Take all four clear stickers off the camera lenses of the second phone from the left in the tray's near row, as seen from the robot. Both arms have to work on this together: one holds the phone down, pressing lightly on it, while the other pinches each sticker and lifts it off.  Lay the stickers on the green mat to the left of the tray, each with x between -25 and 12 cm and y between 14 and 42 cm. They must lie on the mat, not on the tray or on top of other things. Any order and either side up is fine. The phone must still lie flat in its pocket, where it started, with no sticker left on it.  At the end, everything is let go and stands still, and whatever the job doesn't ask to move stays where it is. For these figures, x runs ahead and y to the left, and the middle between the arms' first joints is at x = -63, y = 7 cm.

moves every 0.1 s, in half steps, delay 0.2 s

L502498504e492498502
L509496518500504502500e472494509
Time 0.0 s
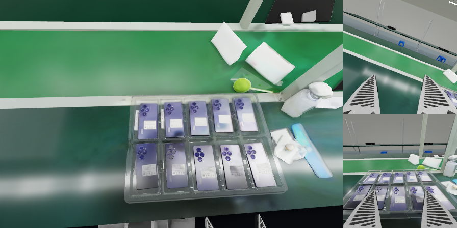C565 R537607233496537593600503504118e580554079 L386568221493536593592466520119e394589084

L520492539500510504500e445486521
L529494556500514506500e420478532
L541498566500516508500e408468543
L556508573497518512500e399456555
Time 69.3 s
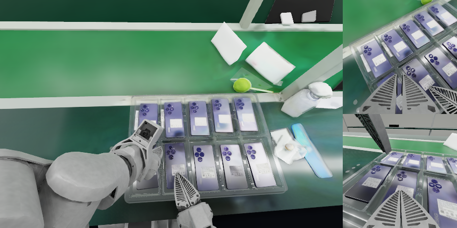C565 R506644259470553580594501535000e563599113 L488624278521591535586500448012e418494206

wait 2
L472510503502500502500e488500499
L402538507504498506500e450504499
L334564499506498508500e404508495
L310582464e373514485
L340582424498500496500e365520473
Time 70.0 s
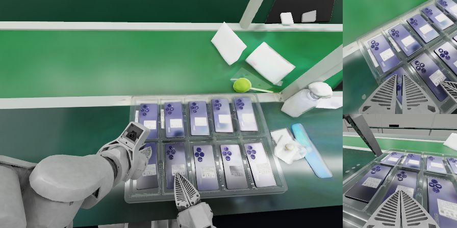C565 R506644259470553580594501535000e563599113 L473630278517592536586504449012e412495206

L397564404497502488500e382520466
L452536427499502488500e419516472
L491508472500500492500e463506486
L504496498
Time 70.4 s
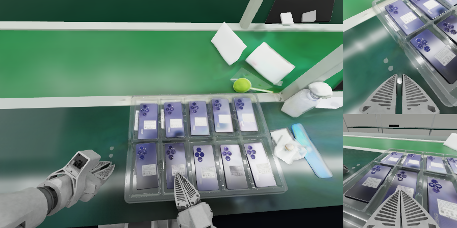C565 R506644259470553580594501535000e563599113 L444646263518592534586503449012e390498202

L506496502
L506496502
L506496504
L506496504
L504498504
L504498502
hold
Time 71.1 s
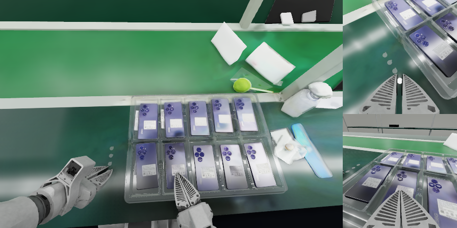C565 R506644259470553580594501535000e563599113 L443646261520592534586500449012e386499201

hold
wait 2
L500500500500500500506
L500500500500500500506
hold
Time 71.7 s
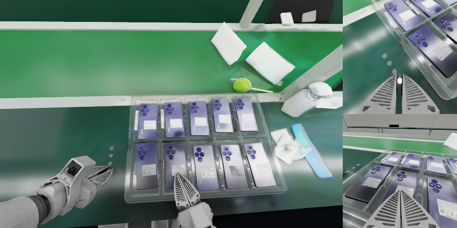C565 R506644259470553580594501535000e563599113 L444646261520592535586500449013e386499201

hold
hold
hold
R502492498 L500492500
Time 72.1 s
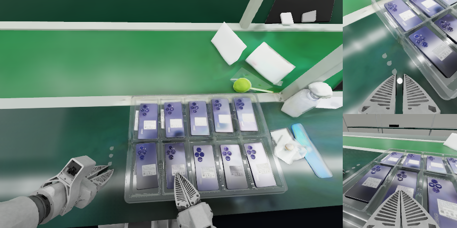C565 R506644259470553580594501535000e563599113 L444646261520592535586500449017e386499200

R502482498 L500484500
R503446490 L493448490
R505414484 L485416477
R508402468 L474402465
R512404457 L466402454
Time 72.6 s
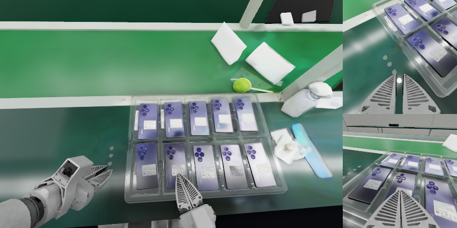C565 R507637257471553579594500534000e563599113 L444639260521591535585501448017e384495197

R506444468 L478438469
R499482488 L492474492
L496498494
R500496502 L496504492
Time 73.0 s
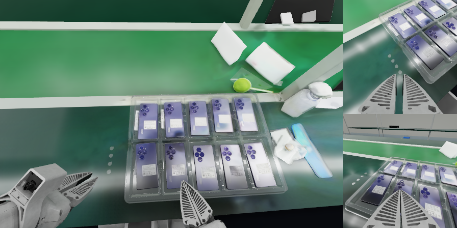C565 R509624251470553579594500535000e563598111 L440625255521591536585501448017e378485186

R500496502 L496504492
R498496502 L496504492
R500496502 L496502496
R498496500
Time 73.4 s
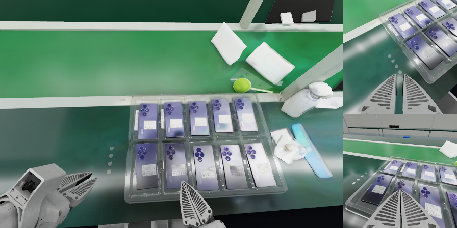C565 R509624251471553579594500535000e563598111 L440625254521591535586501448017e378485186

hold
hold
hold
hold
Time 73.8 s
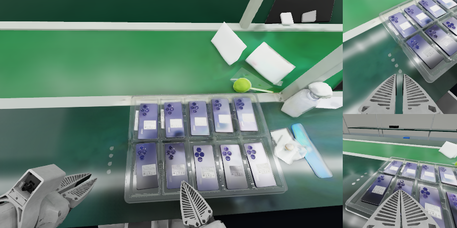C565 R509623251471553580594500534000e563598111 L439625254520591535586501449017e378485186

hold
hold
hold
hold
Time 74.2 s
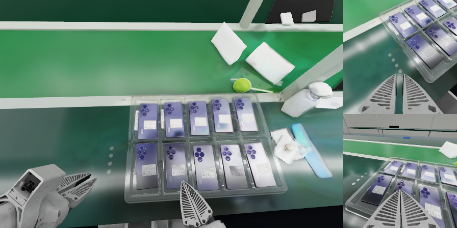C565 R509623251471553580594500534000e563598111 L439625254520591535586501449017e378485186

hold
hold
hold
hold
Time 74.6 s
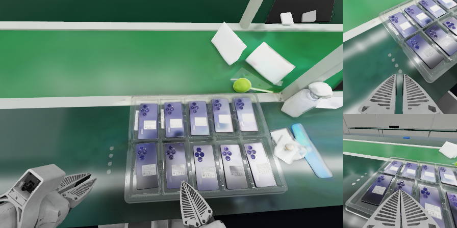C565 R509623251471553580594500534000e563598111 L439625254520591535586501449017e378485186

hold
hold
hold
hold
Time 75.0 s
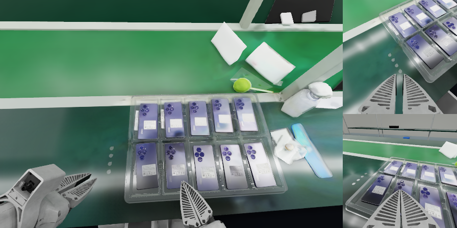C565 R509623251471553580594500534000e563598111 L439625254520591535586501449017e378485186

done
